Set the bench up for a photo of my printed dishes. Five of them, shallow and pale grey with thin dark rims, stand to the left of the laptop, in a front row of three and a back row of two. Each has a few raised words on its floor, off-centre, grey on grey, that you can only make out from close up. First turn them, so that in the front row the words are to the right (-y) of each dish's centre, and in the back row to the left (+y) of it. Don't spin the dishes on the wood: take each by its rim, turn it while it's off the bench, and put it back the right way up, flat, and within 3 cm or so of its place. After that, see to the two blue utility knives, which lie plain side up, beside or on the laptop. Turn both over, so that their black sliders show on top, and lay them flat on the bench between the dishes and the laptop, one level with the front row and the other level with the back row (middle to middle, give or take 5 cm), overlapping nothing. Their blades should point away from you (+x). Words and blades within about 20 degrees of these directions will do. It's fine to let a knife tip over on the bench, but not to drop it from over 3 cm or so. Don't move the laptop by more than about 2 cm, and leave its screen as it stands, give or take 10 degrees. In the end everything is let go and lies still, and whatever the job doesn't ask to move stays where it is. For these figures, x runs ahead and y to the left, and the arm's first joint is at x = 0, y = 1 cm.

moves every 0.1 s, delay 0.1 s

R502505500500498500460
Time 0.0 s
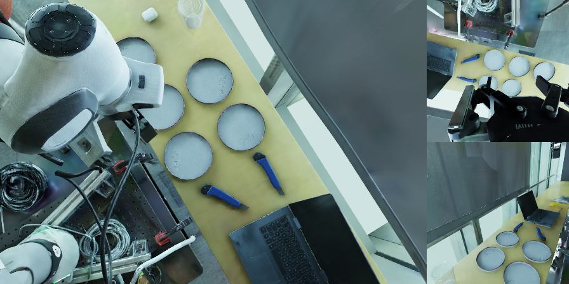C582 R452669280497600491430504571088e372589199

R504510500500496500460
R509523501501491500460
R514535502502487500460
R514531501502489500460
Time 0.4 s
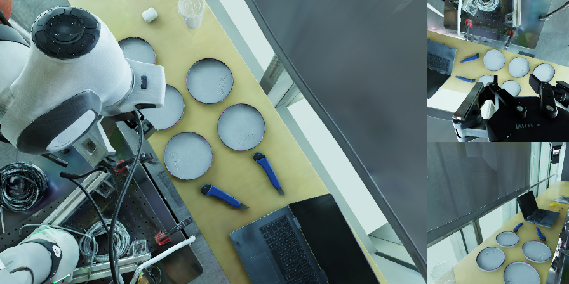C582 R453674281497600492426503567058e374589199

R515535501501487500469
R517537501502485500478
R519540502502483500487
R520544501502482500500
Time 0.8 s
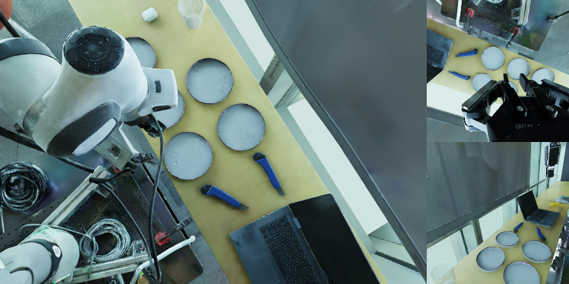C582 R457685281496600493418501557026e378589202

R521546501501482499500
R521547501501482499500
R520547502501482499500
R520546502502482499500
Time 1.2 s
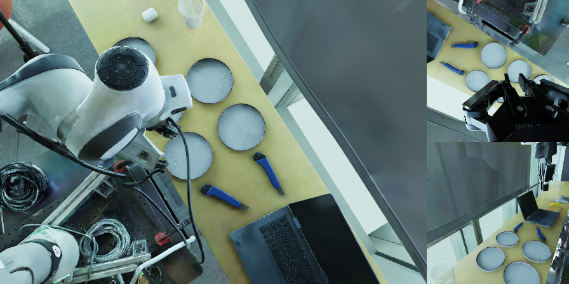C582 R462699281496600493409500542026e384590206

R520545502502482499500
R520545502502482499500
R520546502501482499500
R520546502501483499500
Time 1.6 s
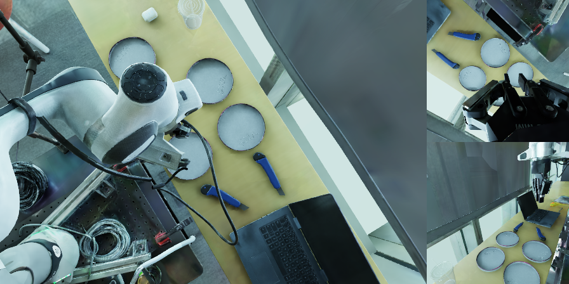C582 R466713282497600495404498527026e392592211

R521547502501483499500
R521547502502483499500
R522547501502483499500
R522547501502483498500
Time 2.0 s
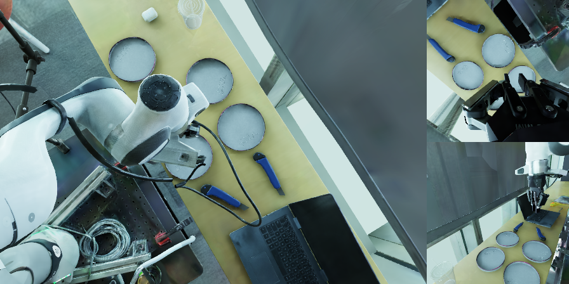C582 R469726282497600495401497513026e399594217

R523547501502483498500
R523546502501483498500
R523546503501483499500
R524546504502483499500
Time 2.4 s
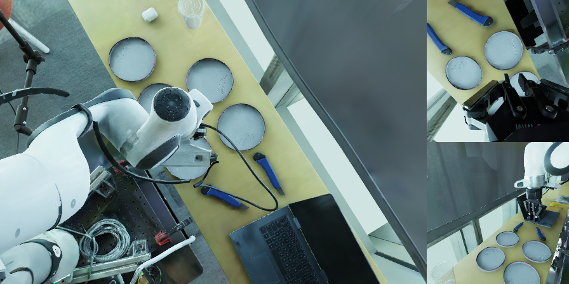C582 R474742282498600496400498495026e409600223

R525547505502483499500
R525548505502483499500
R525548506502484499500
R524548507502484498500
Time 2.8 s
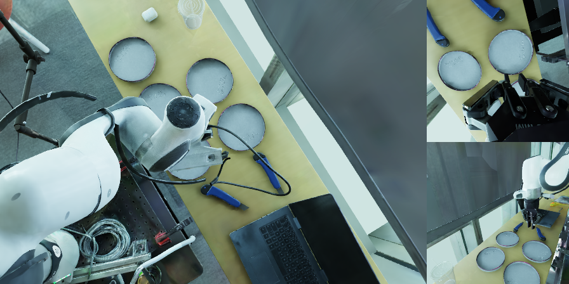C582 R478754282498600497402497481026e418606227

R524548507502484498500
R523548507502484499500
R523545507502485499500
R520534507502488499500
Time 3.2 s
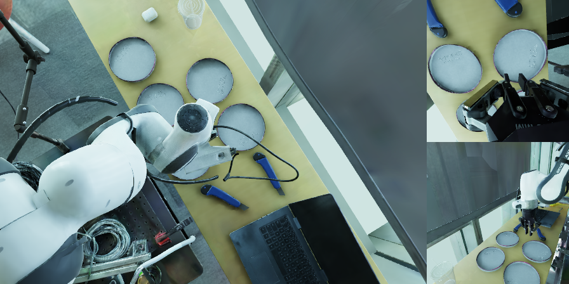C582 R482768282498600497406498467026e427615231

R519529507502490498500
R517524507502491498500
R515520507502492498500
R514518506502493498500
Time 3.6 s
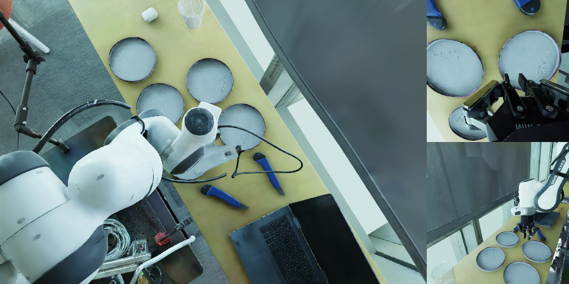C582 R485777282498600498409498459026e433622234

R513515505502494499500
R512513504502494499500
R511508504502495498500
R510508504502496498500
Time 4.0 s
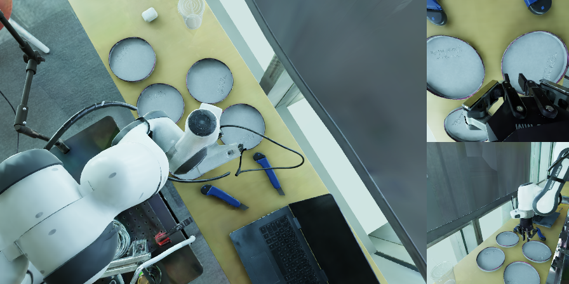C582 R486782283499600498411498454026e435626235

R509508505502496498500
R510509504502495499500
R510508504502496499500
R509506504502497499500
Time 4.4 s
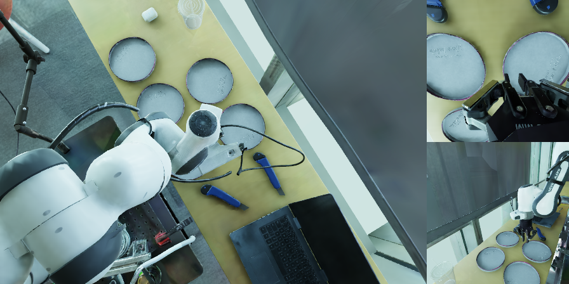C582 R487783283499600498412498452026e436627235

R508503504502497499500
R507501505502498498500
R507500505502498498500
R505500504
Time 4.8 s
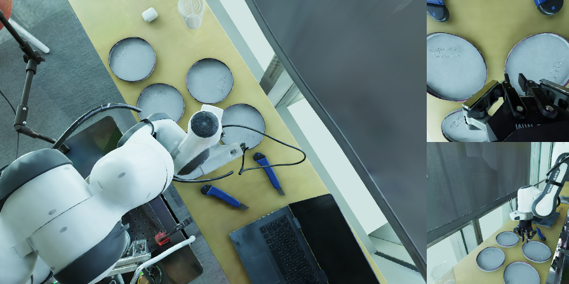C582 R488784283499600499413499451026e437629235

R503501502
hold
hold
hold
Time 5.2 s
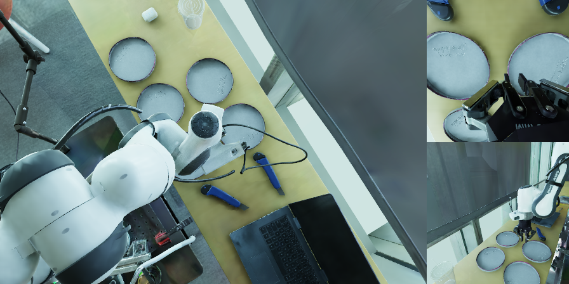C582 R489785284500600500413500450026e438629235

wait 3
R501502500
R502505501
R503507501
R504509502
R505509502
R504510501
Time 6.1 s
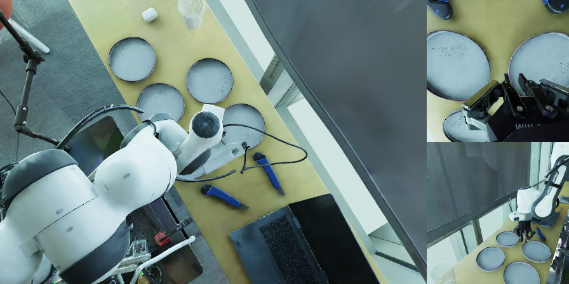C582 R490786284500600500413500450026e438631235

R503510500
R502510499
R502510499
R502510499
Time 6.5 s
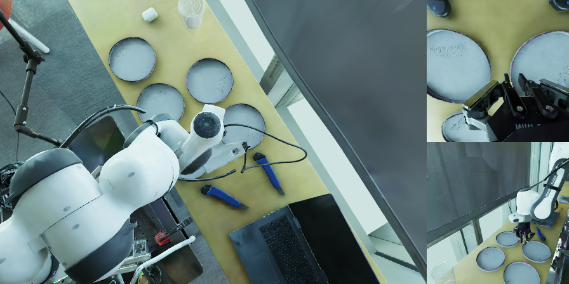C582 R490789285500600500413500450026e440633236

R503508499
R503508498
R503508498
R503508498
